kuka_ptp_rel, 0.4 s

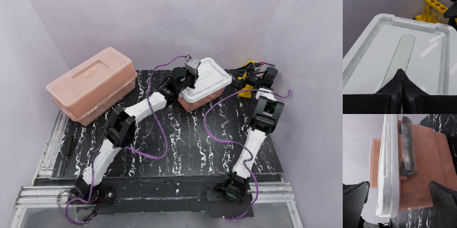R joints -25 144 111 17 -72 62, 580 -393 143, 68 73 -10, 10 -22 -97, 91. L joints -43 143 128 10 -1 -1, 528 -190 204, 74 -67 -9, -67 -74 2, 0. Camera -153 -28 897, 54 -3 -84, -2 -100 2

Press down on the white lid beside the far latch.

R: PTP_REL {A1 0.17, A2 0.09, A3 0.07, A4 0.20, A5 -0.33, A6 -0.05}
R: GRIP(91.2)
L: PTP_REL {A1 0.00, A2 -0.54, A3 -5.62, A4 5.23, A5 0.01, A6 -0.04}
